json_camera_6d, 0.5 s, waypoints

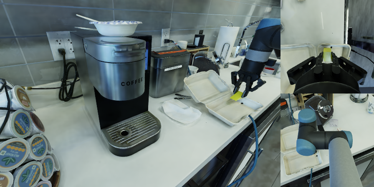R 469 -6 642, -3 86 50, 50 45 -74, 27. Camera 377, 2 -88 -48
{"arm": {"position": [0.469, -0.006, 0.642], "rotation": [0.867, -0.226, 0.443, 0.497, 0.450, -0.742], "gripper": 0.027}}

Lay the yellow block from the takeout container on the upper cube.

{"arm": {"position": [0.591, -0.114, 0.765], "rotation": [0.777, -0.299, 0.554, 0.630, 0.382, -0.676], "gripper": 0.000}}
